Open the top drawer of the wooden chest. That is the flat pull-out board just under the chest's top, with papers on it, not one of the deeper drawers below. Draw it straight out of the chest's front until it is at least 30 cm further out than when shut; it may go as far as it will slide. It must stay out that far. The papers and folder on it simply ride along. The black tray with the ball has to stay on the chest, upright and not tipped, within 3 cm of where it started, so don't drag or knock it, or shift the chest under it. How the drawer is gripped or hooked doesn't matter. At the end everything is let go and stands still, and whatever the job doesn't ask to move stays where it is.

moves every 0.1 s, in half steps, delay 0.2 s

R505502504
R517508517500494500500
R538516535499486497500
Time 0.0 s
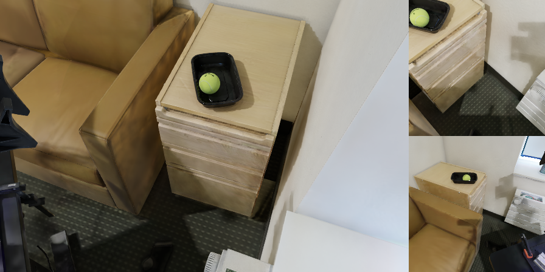C555 R425618334563570533545502411073

R563532561499476497500
R582552585497466497500
R593568608498456495500
R598580623499448491500
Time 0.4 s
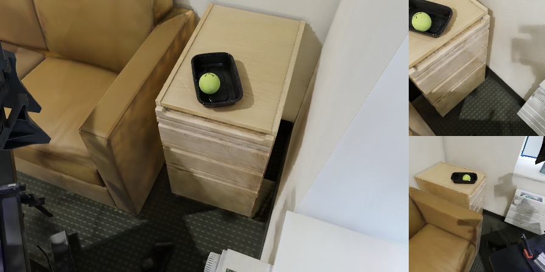C555 R431620338562569536549501413073

R602590635501444485500
R599604642502440482500
R592618646506436479500
R579630646506436477500
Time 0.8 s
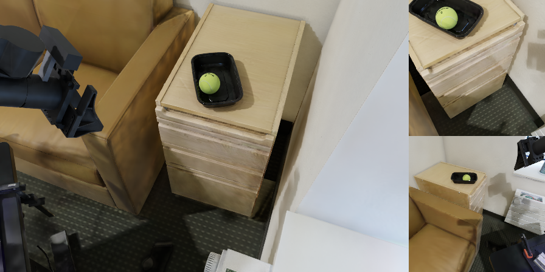C555 R447636355553570547567500426073

R567638639507436475500
R550640631509438476500
R533640620510440474500
R518634604511444474500
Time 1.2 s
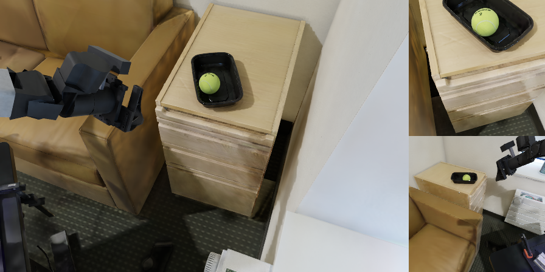C555 R459659375541567561585496447073

R506622589511450476500
R499604574510458478500
R493580559509466482500
R493552544507474486500
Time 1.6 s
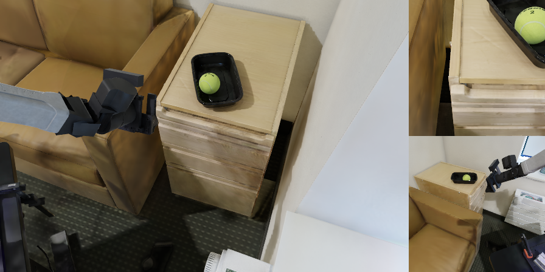C555 R462682389530562572595491469073

R494528530506482489500
R498514518505488493500
R496514511503490497500
R491520507501492498500
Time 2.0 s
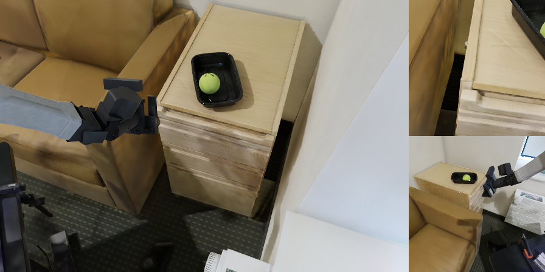C555 R463688395526558577596485478073

R488526504499494502500
R487530502497494503500
R487532502497496503500
R487528500496496505500
